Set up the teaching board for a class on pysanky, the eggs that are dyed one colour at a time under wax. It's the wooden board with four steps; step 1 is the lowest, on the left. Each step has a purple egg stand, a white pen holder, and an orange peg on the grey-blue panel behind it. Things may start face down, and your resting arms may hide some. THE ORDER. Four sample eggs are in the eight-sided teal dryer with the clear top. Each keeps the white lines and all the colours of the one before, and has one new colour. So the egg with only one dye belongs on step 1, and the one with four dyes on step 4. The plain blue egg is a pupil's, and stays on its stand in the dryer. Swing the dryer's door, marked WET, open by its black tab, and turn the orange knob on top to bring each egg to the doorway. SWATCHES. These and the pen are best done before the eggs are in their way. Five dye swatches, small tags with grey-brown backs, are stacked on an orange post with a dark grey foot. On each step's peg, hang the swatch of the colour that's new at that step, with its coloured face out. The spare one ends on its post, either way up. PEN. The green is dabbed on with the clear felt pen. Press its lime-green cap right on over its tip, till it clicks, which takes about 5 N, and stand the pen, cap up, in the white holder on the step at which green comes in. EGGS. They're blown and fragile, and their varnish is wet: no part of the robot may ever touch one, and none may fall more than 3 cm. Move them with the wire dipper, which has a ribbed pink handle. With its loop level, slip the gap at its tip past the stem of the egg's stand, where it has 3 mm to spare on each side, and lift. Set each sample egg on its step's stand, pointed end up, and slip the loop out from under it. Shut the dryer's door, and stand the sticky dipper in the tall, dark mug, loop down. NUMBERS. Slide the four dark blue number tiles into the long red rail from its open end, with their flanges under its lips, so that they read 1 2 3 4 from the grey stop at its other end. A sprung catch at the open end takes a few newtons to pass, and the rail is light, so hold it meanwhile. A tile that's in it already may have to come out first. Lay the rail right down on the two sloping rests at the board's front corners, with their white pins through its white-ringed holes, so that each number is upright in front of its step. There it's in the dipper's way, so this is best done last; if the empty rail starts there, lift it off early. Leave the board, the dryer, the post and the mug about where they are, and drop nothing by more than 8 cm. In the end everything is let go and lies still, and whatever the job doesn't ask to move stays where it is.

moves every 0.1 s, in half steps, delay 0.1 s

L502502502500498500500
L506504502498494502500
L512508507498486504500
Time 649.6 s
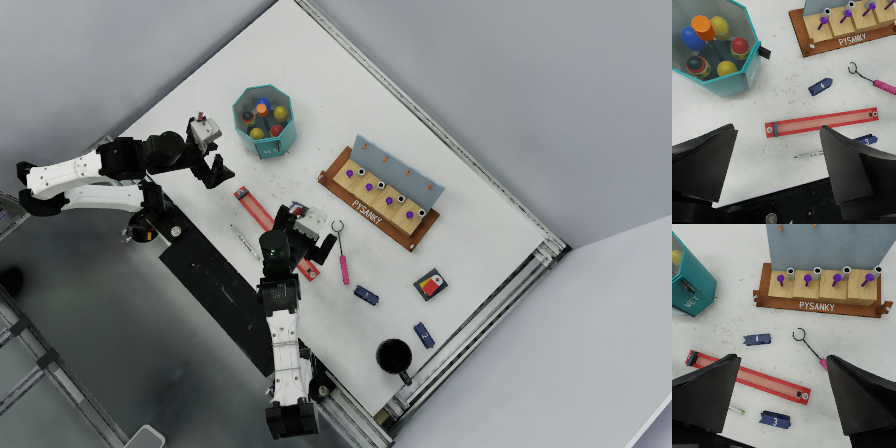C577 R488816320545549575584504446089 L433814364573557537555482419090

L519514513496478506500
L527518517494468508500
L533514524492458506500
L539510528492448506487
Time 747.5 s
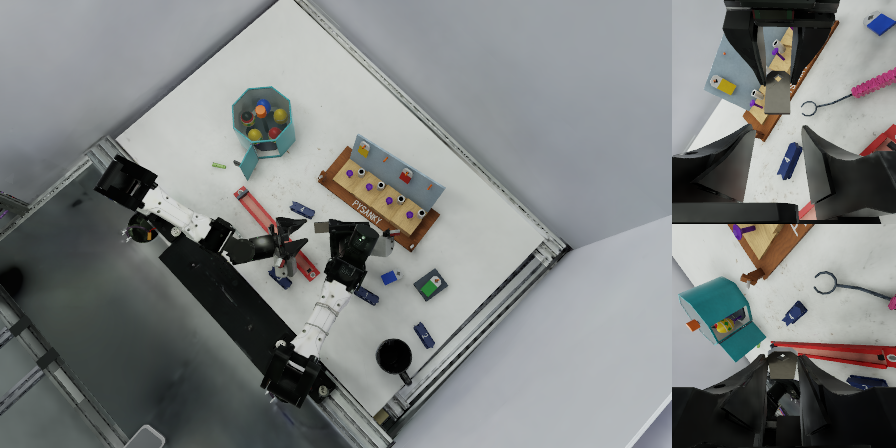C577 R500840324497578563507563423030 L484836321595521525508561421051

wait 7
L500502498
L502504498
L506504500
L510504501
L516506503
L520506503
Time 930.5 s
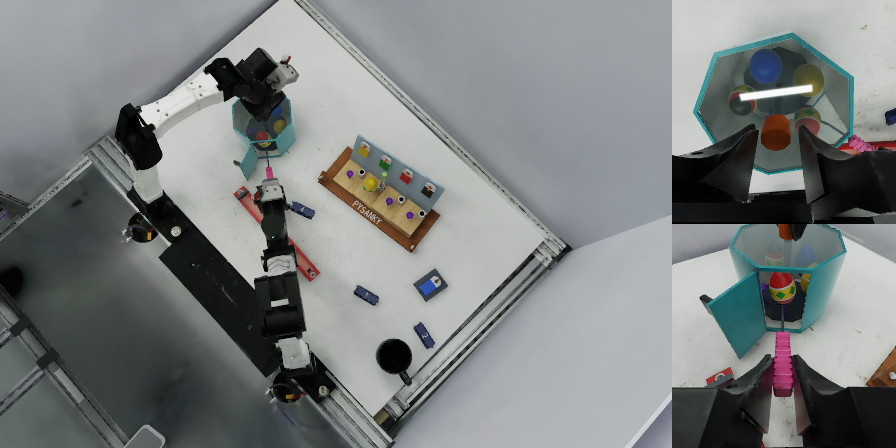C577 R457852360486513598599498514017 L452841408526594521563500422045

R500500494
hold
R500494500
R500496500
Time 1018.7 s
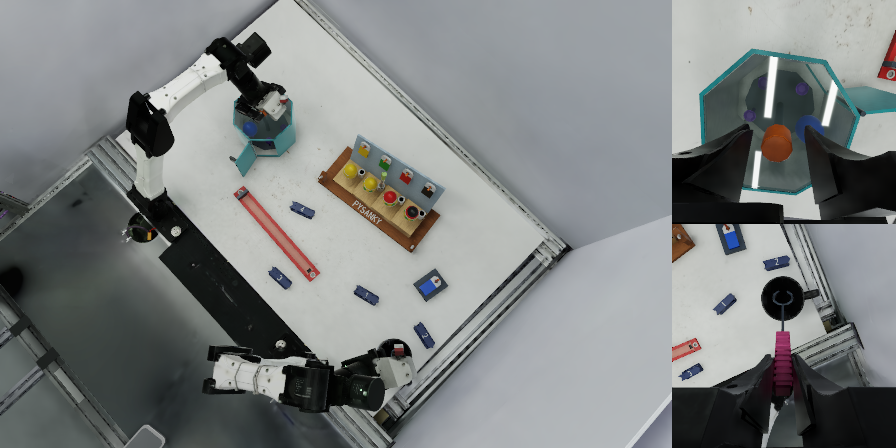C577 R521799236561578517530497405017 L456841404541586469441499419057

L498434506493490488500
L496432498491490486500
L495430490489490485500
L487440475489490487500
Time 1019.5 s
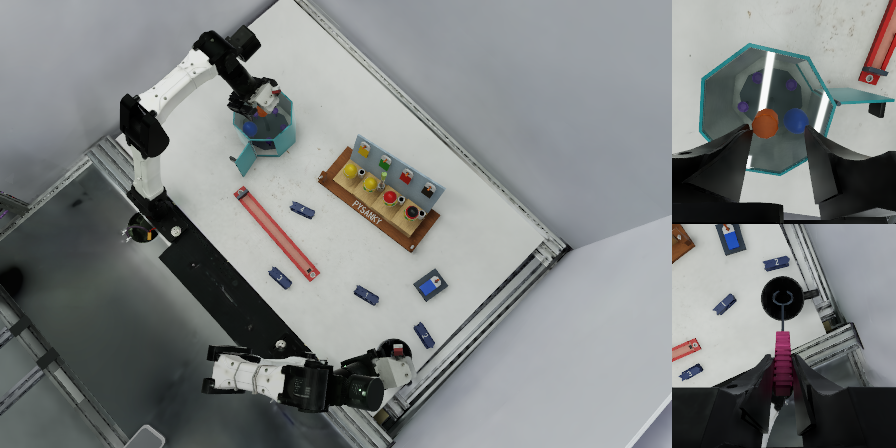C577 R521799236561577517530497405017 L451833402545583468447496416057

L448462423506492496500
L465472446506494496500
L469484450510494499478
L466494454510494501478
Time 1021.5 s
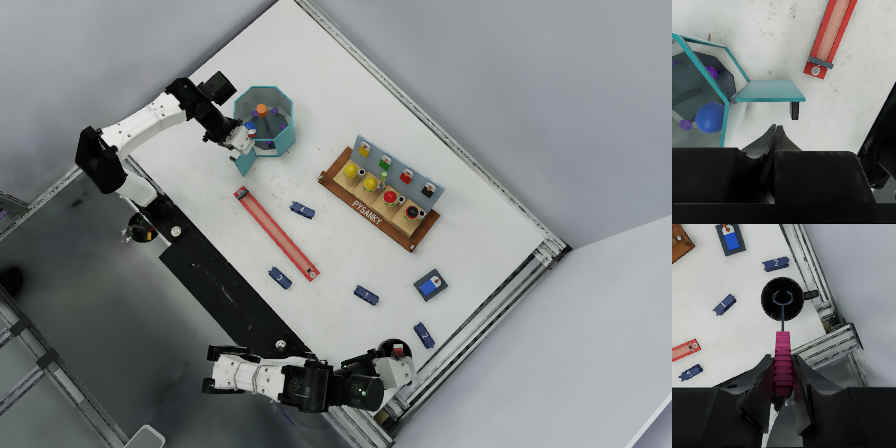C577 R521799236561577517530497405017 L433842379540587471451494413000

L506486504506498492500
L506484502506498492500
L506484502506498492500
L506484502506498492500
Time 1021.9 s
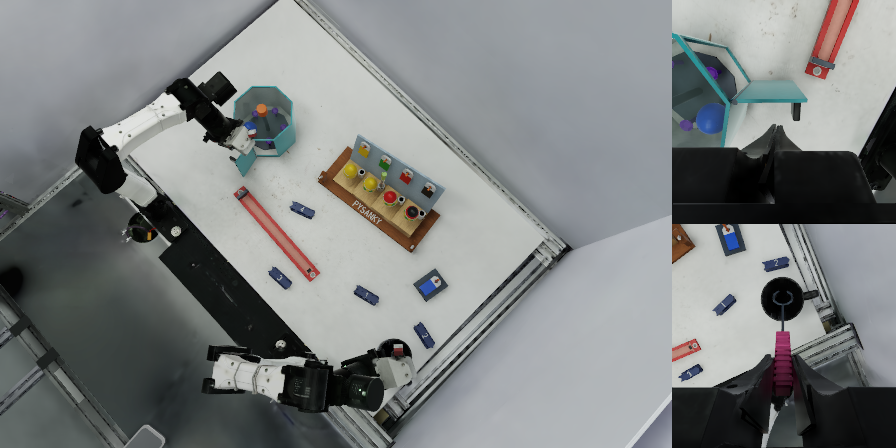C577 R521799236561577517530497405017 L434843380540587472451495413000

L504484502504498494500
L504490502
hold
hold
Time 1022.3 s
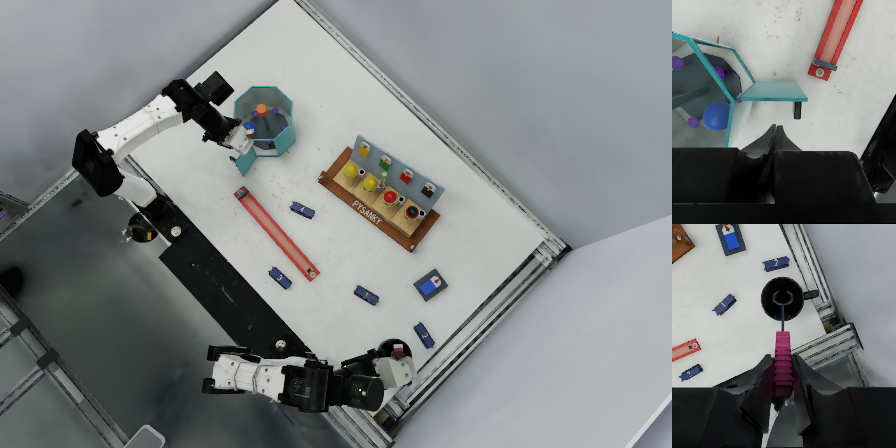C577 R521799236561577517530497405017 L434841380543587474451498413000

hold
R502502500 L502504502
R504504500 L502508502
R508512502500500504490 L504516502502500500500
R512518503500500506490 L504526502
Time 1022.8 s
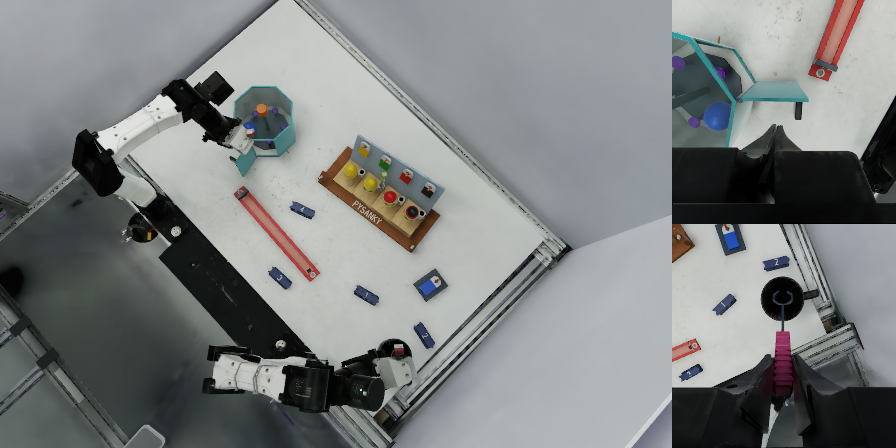C577 R521800236561578517530497405017 L434841380543587475452499412000

R516530505497500510490 L506536498502498502500
R520536505495500514490 L508538498
R526544509493500520490 L514536497
R534548508493504524490 L520532495
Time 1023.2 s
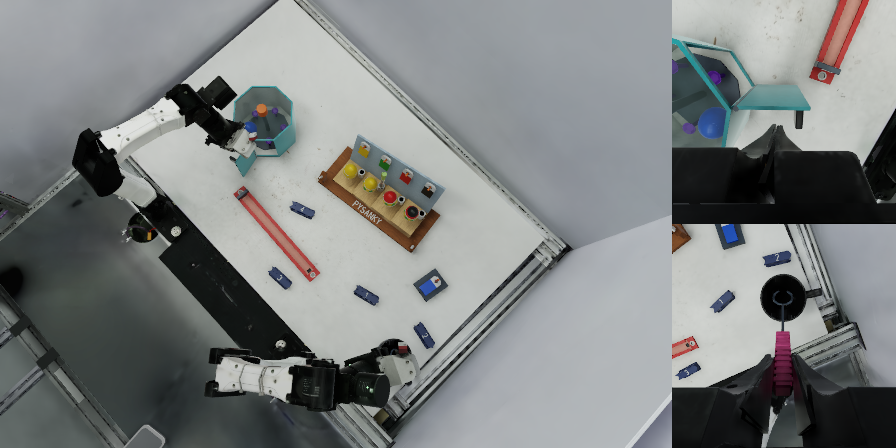C577 R522804236557580517532497405017 L435845379543587475452499412000

R536554506491506526490 L528526493
R536554506489506525490 L533520490
R532554506489506525490 L537516490
R526550505489506523490 L537514490
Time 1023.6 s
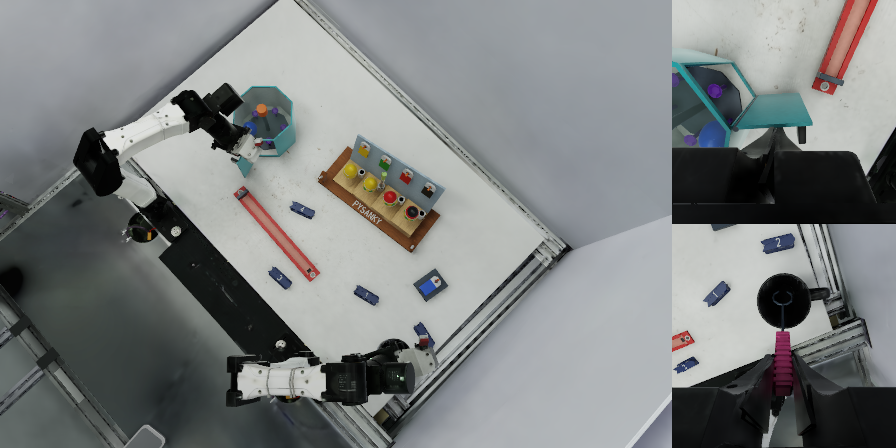C577 R528813238544589514533499406017 L439847377543587476451500413000

R522554503491506522490 L540512496
R518558503491506522490 L546506502
R516558503491506520490 L549500515
R514558505491504518490 L553496521504496496500
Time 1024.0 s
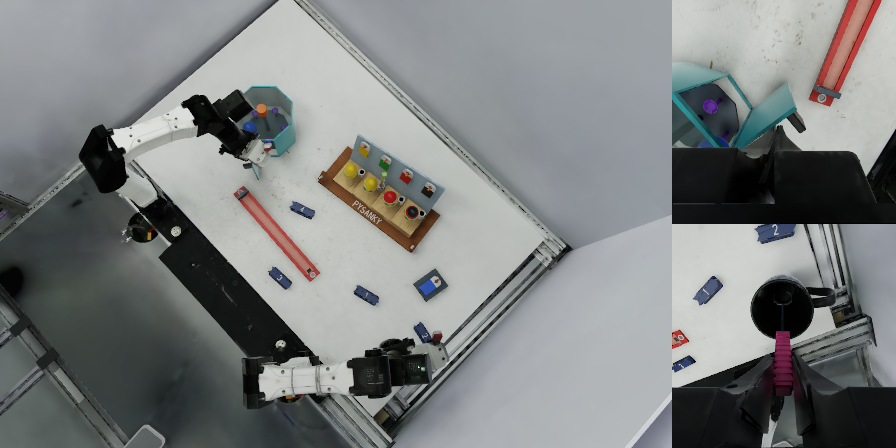C577 R532821238533594510532499405017 L444849374541587474451497413000

R514556505491504516490 L551494525504496496500
R512554505491504514490 L549496527504496496500
R510548505493504514490 L547496528
R508544504493502512490 L543496528
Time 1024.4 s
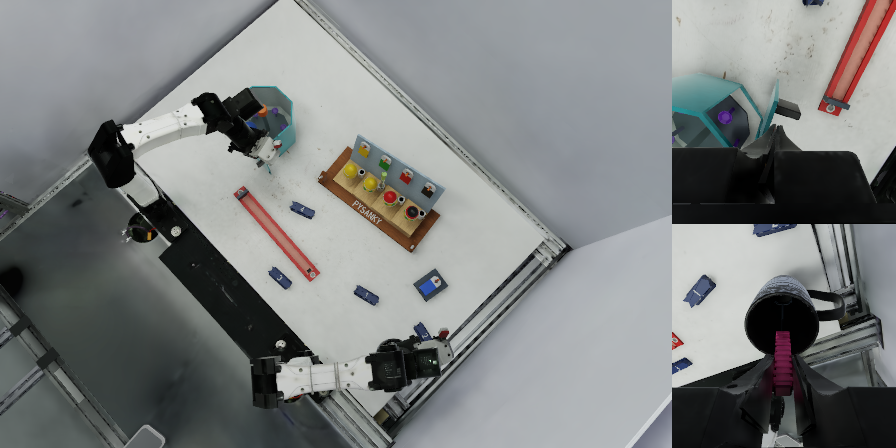C577 R534829239526596508532499405017 L449849376542587475452497412000

R504538504493502510490 L539496526
R500534504494502508490 L537496522
R498526502496502506490 L533498520
R496518502496502506490 L531498518
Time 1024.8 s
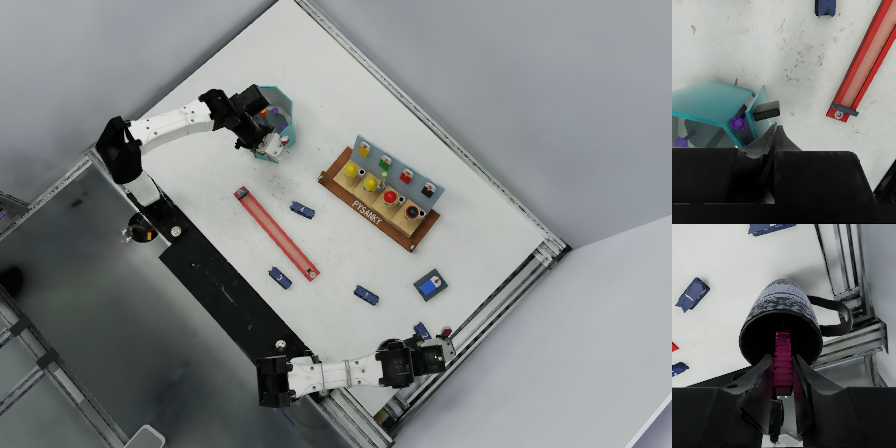C577 R536836240522597507532499405017 L454849378542587475453498412000

R494512502496502506490 L529498518
R492510500496502506490 L529500518
R490508499496502506490 L527500515
R490508499496502506490 L525500513
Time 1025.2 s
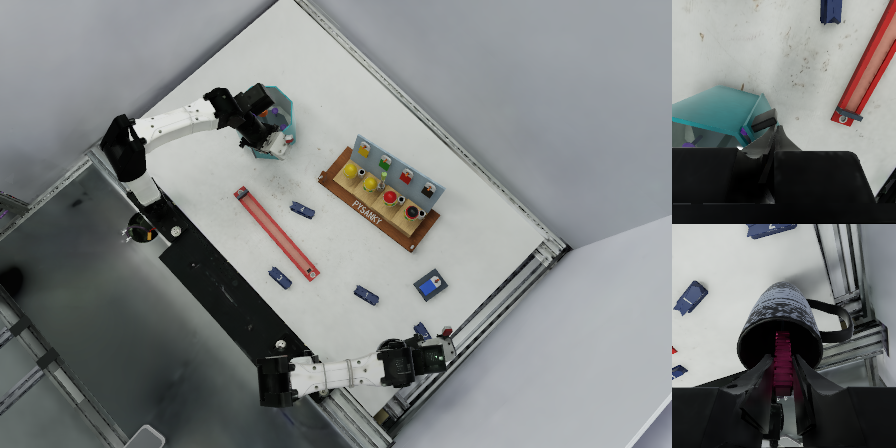C577 R537837240522597507532499405017 L456848379543587475453498412000

R490506499496502506490 L523500511
R490504499496502506490 L524500509
R488504499496502506490 L524500509
R488504499496502506490 L526500509
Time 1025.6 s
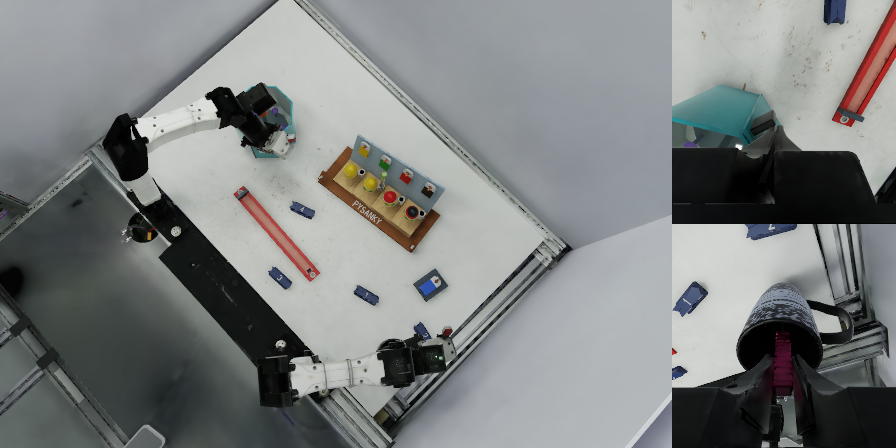C577 R537838240522597507532499405017 L457849380542588476454498411000

R488504501496502506490 L526500509502502494500
R488504501498502506490 L526500509502502494500
R490502499498502506490 L526500509504504494500
R492502498 L526500509504504494500
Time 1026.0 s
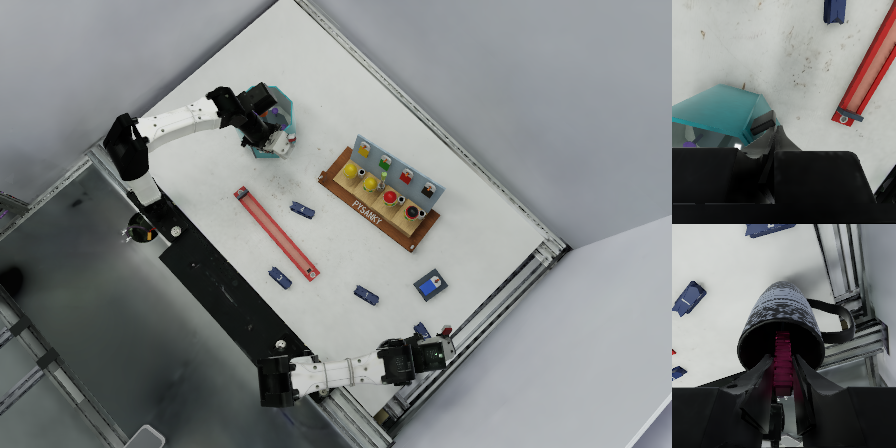C577 R536838240521598505531498405017 L457849380541588476454497411000

R494500498 L524500509504504494500
L522500509504502492500
L518500509502502494500
L518500509502502492500
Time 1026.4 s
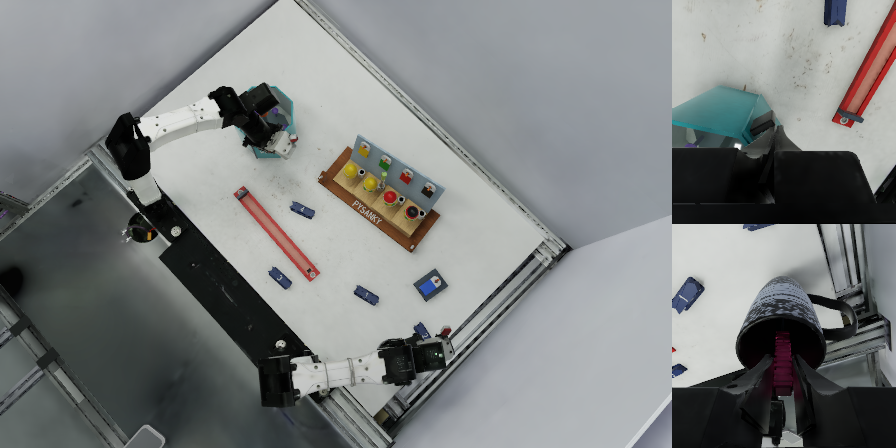C577 R535838240519598504531498405017 L458849380541588476454497411000

L518500509504502494500
L516500509504502494500
L514500509504502494500
R502498502500498498517 L512500509504502494500
R502498502500498498517 L512500509502502494500
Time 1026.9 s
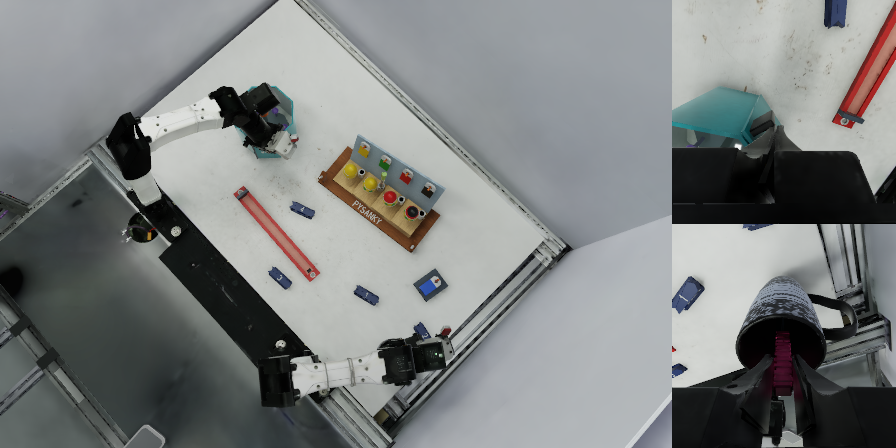C577 R535838240519598504531498405017 L458849380541588476454497411000

R502498500500498498515 L508500506
L504500504502500496500
L500498498
L494498494502500498500
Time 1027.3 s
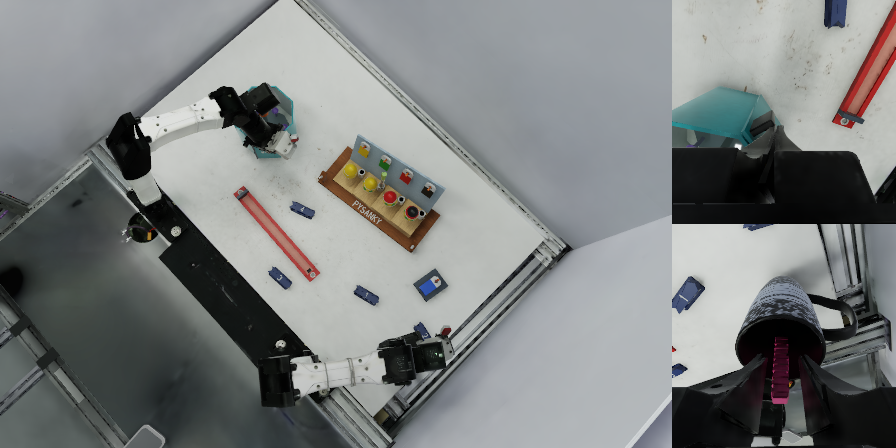C577 R535838240519598504531498405033 L458849380541588476454497411000

L493496482
L489494471500498500500
R500496500 L486492457
R500492500 L481488447
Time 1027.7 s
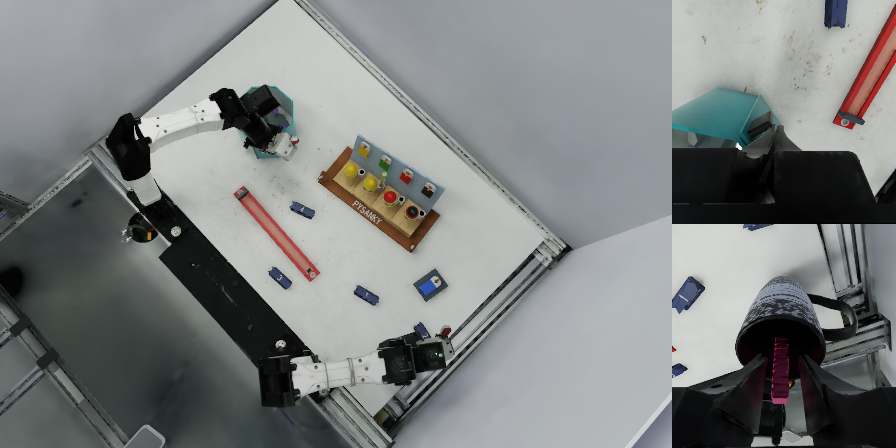C577 R535838240519598504531498405033 L459849379541588477454498411000

R498484500502500496500 L469484440494504498500
R498476500502500494500 L449482441490504497500
R494462498503500490500 L431490444486508493514
R494448498503500488500 L419498442481514489511
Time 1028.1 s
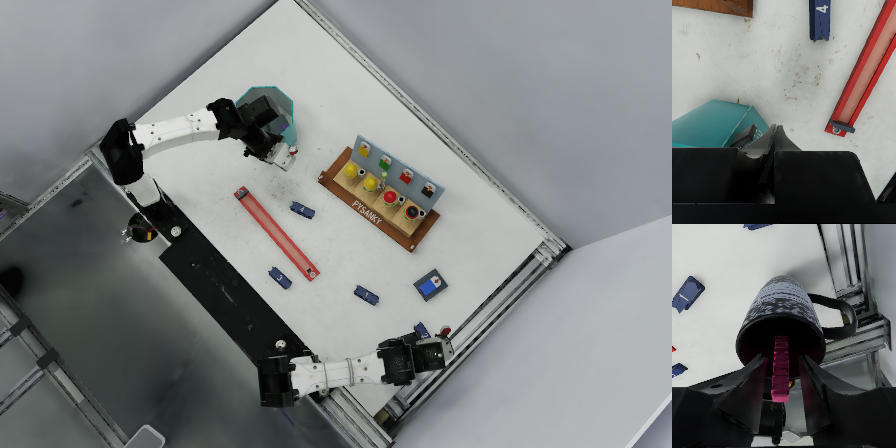C577 R535838240520598504531498405033 L459848372544587476451501413000

R492436496505500486500 L407514445477524485540
R492430496505500484500 L402524451473530479531
R490446495505500490500 L420522464477526483524
R488450497504500492500 L428532460479528481524
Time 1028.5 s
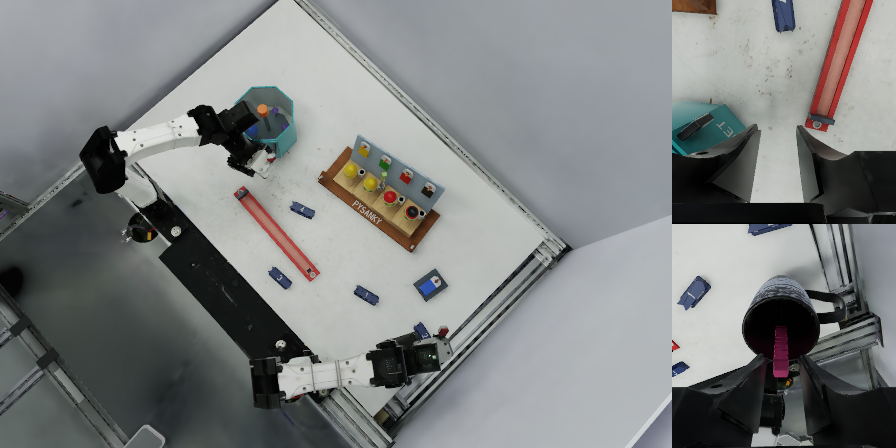C577 R534830239527596505531496405033 L448851367548581466444498417041

R488454497504500494500 L438536455479530479522
R490458497506500494500 L436538453479528481515
R492460498506500492500 L444536457481522483500
R492464498506500494500 L458528460483520483500
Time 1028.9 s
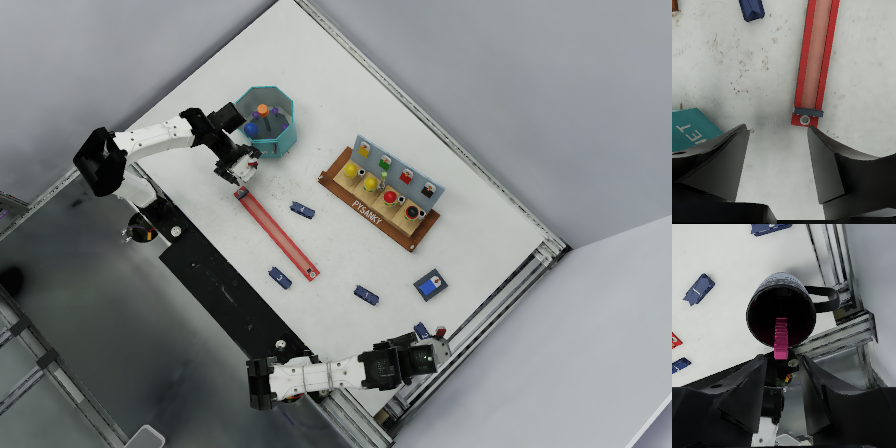C577 R533825239529595505531496405033 L441858364550575455435498424063

R494468500506500494500 L462526458485518487500
R496472500504500494500 L464520462484514491500
R498476500504500496500 L468520462484510495500
R500478500504500496500 L470520462482506497500
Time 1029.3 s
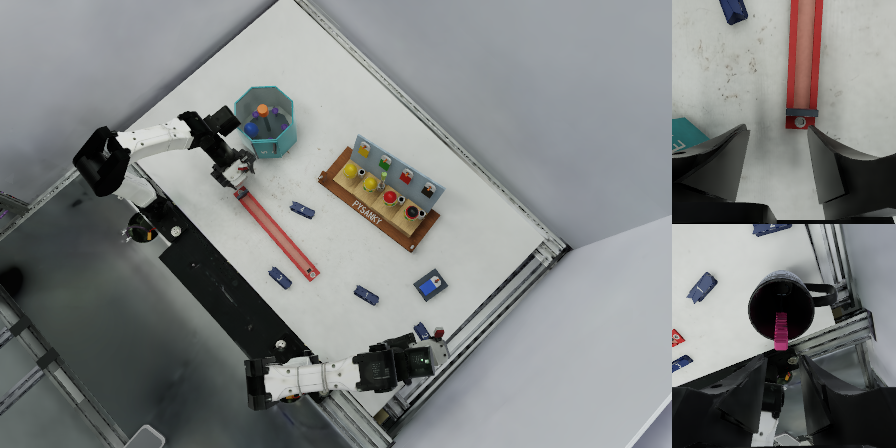C577 R532822239530595506531496405033 L439862362552570451429503430063

R502480500504500496500 L470522462482506501500
R502482500504500496500 L470522462482504501500
R502484500504502496500 L470518466482502503500
R502484500504502496500 L472514465484502505500
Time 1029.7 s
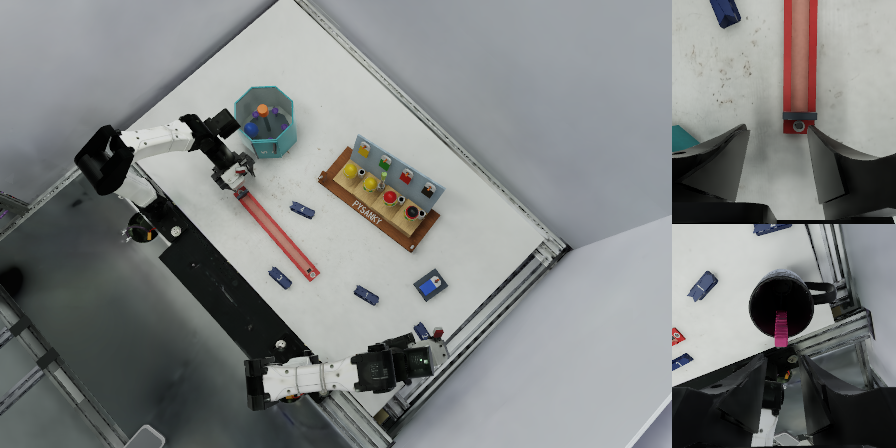C577 R531821239531595506532496405033 L439865360552568448427505432063

R504486500504502496500 L476512465484500505500
R504486500504502496500 L476510465484500507500
R504486500504502496500 L472508467482498507500
R504486500504502496500 L470506464482500509500
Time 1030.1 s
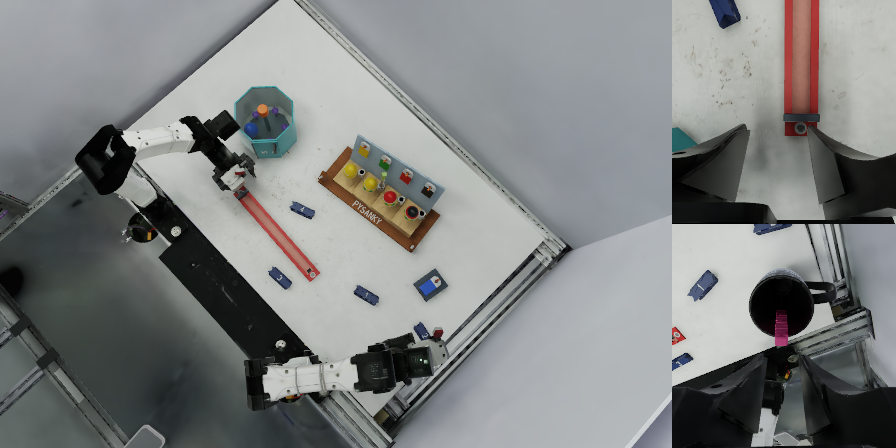C577 R531821239531595506532496405033 L439866361553567449427507432063

R504488500 L468506464482498509500
R502494502 L468506464481498511500
L466506462479498511500
L472502468481498511500
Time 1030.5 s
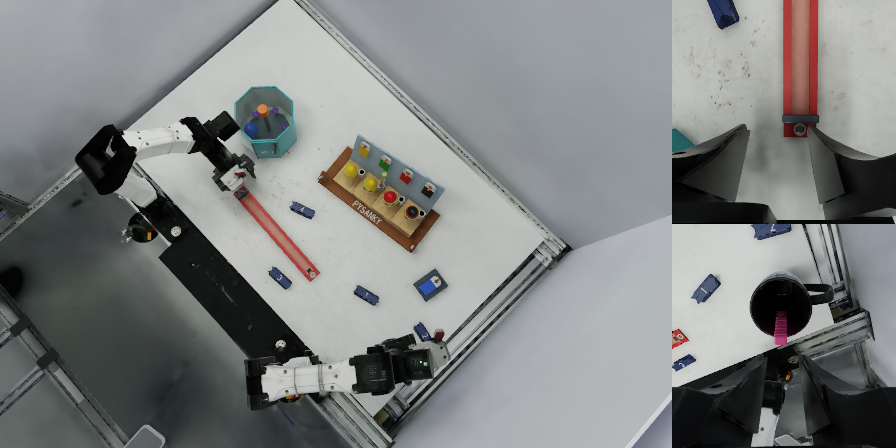C577 R532819239532594507531497405033 L439867360553567448426506433063

L477498475486498509500
L483496483490498507500
L487498489494498506500
L492496496
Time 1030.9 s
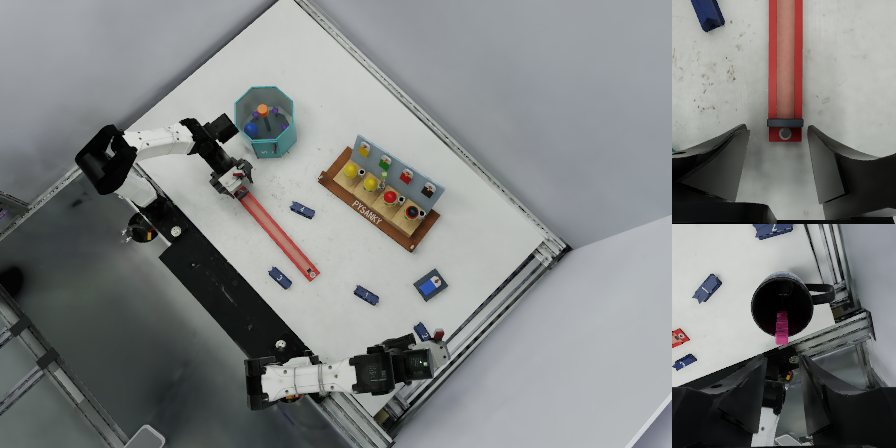C577 R531819239532594508531497405033 L436867357552565444427500432063

L496496500
hold
hold
L502500504
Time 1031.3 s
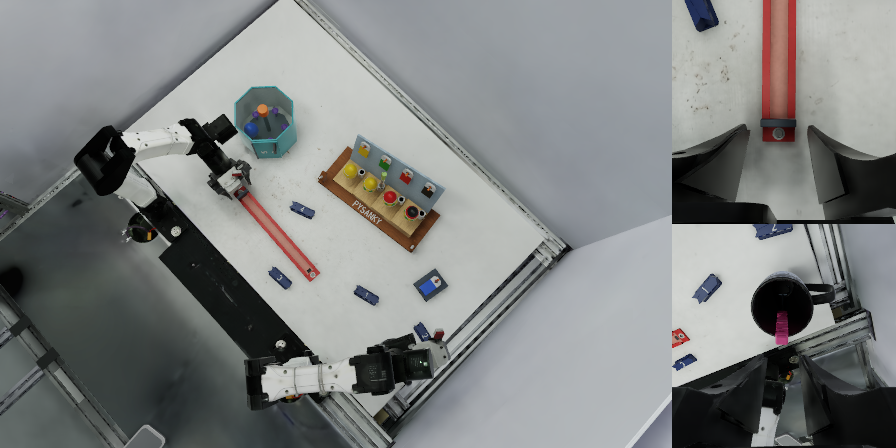C577 R531819239532594508531497405033 L435867356551565443427498432063

L504500504
L502502504
L502500504
L502502502
L502500504
L502500502
L502500502
hold
L502504500
L504506498
L508512492
L513518487
L517526483
L519526481
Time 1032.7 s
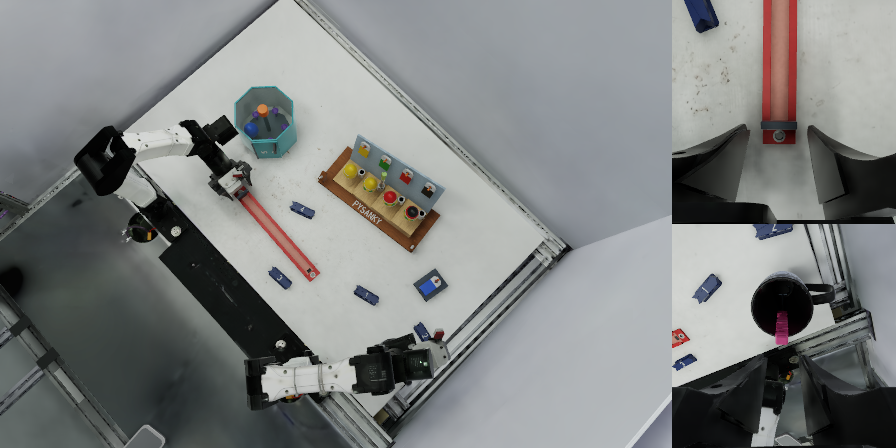C577 R531819239532594508531497405033 L436868355551565443427498432063

L519526487
L514522493
L512522495
L512522495
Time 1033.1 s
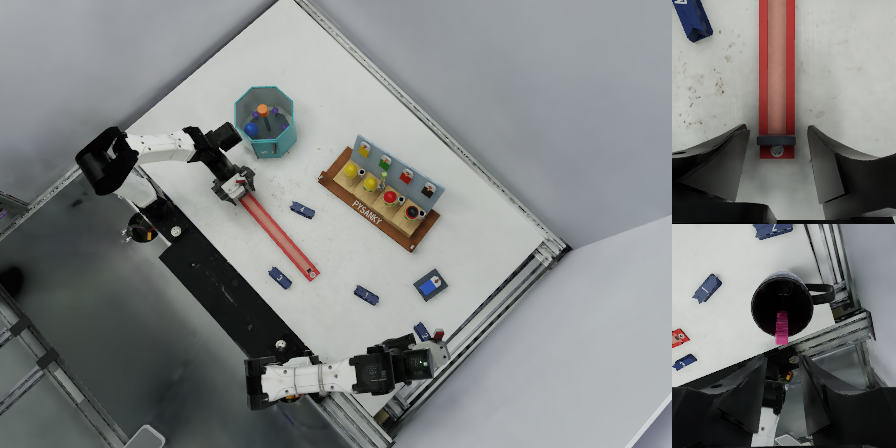C577 R531819239532594508531497405033 L438870352551564443426499432063

L512524493
L510522495
L508520496
L508520496
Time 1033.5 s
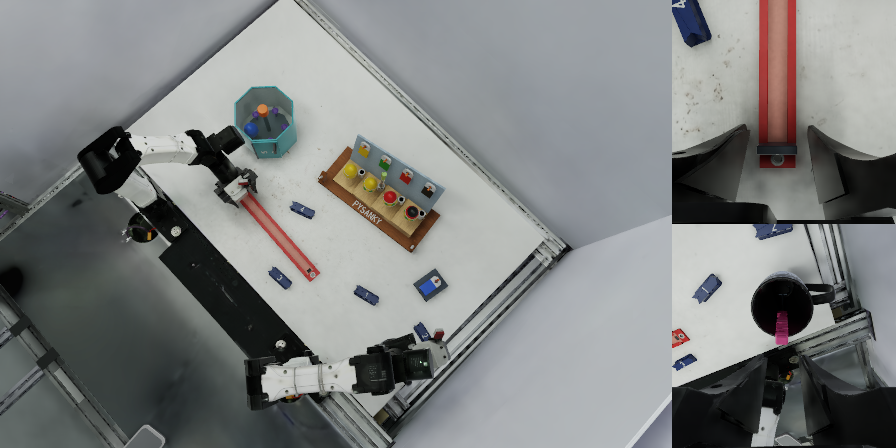C577 R531819239532594508531497405033 L440871351552564443426499432063

L504518498
L502518500
L502516502
L500516502
